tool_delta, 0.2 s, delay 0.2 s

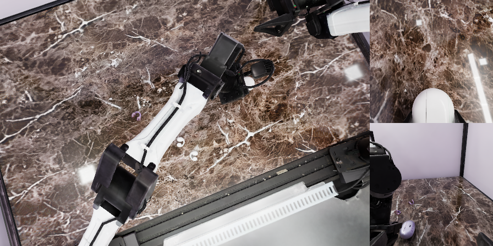R 160 578 379, -96 -5 -28, -28 3 96, 95. L 162 714 239, 62 77 16, 25 1 -97, 40. Camera 766, 0 98 18, 100 0 0

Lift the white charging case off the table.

R500500500 L501503462513511531495
